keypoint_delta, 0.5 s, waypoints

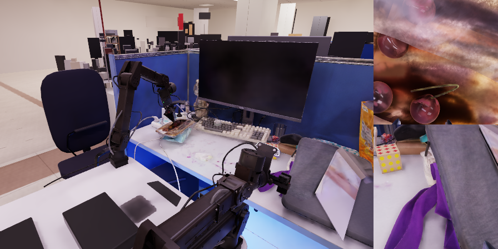R 275 416 586, 67 27 69, 72 0 -70, 88. L -76 461 1154, 33 94 -6, -14 -1 -99, 33. Camera 554, 0 39 92, 100 0 0

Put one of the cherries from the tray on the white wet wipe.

R500500500 L506525500499500496500501505
